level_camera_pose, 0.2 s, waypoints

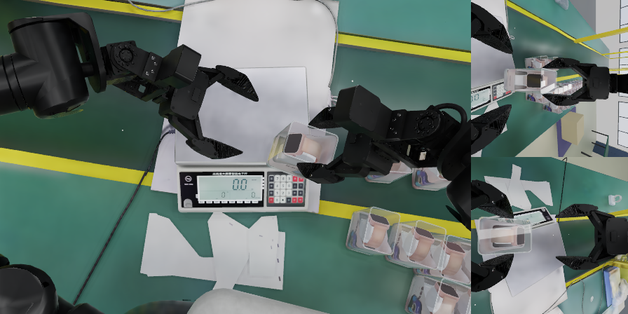R 121 717 173, -56 81 17, 30 0 95, 67. L 31 717 204, 82 51 -25, -29 0 -96, 92. Camera 1008, 0 98 21, 100 0 0
R530679293444581517530500595067 L508679301582551475471500404092

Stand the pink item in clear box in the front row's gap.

R532680287446582522539501592026 L508680301582551475471499404092
